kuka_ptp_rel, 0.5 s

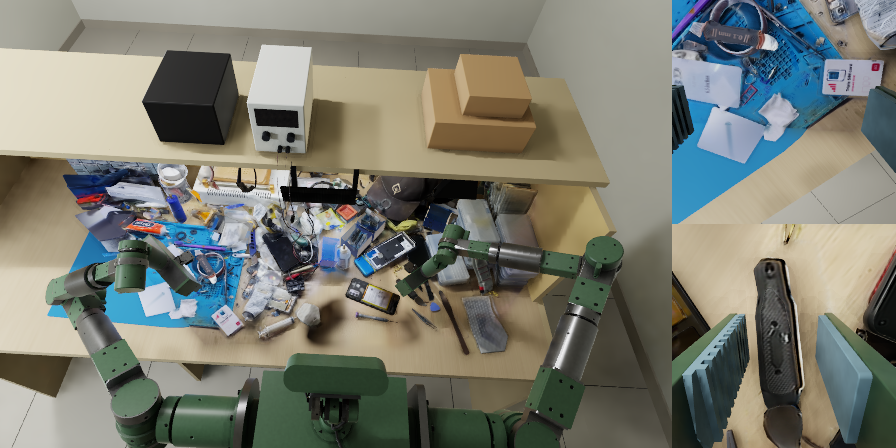R joints 17 63 -29 -99 96 55 30, 461 -230 31, 18 16 -97, 64 -77 -1, 34. L joints -157 -45 125 -140 -91 124 -40, 356 404 229, 27 -3 -96, -65 -75 -15, 86. Camera -108 11 1195, 56 0 -83, 4 -100 3

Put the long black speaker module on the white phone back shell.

R: PTP_REL {A1 4.16, A2 -3.48, A3 -4.07, A4 -1.28, A5 1.05, A6 4.29, A7 23.16}
R: GRIP(23.6)
